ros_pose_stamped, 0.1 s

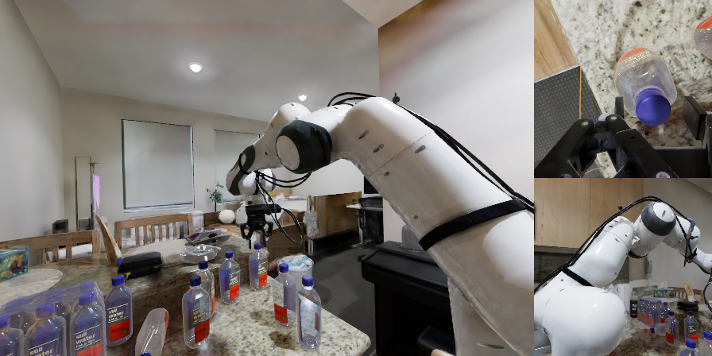R 677 -179 174, -1 0 -100, 48 88 0, 56. Camera 26 404 455, 71 -71 0, -71 -71 -3
pose: {position: {x: 0.6771, y: -0.1786, z: 0.1744}, orientation: {x: -0.247, y: -0.969, z: 0.001, w: 0.004}}
gripper: {position: 0.0561}

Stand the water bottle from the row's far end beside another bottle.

pose: {position: {x: 0.6758, y: -0.1790, z: 0.1706}, orientation: {x: -0.247, y: -0.969, z: 0.000, w: -0.002}}
gripper: {position: 0.0517}
